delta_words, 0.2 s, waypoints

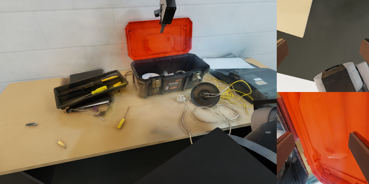R 127 221 785, -6 88 46, -2 -46 89, 54. L -612 261 75, -1 100 -1, 50 0 -86, 74. Base. Head -30 42. Camera 539, 0 67 74, 100 0 0

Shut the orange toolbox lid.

R left 2 up 22 away 27 tipaway 3 ccw 7 tipright 1 open 1 L right 0 B500500499
